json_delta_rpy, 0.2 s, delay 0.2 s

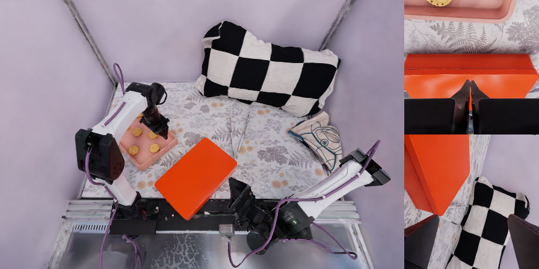R 53 -83 178, 61 70 -36, 26 25 93, 89. L 282 190 157, 1 -1 -100, 74 -68 1, 0. Camera -122 12 857, 51 2 -86, 1 -100 -2

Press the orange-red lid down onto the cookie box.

{"left": {"position": {"x": 0.3, "y": -0.1, "z": -0.3}}}
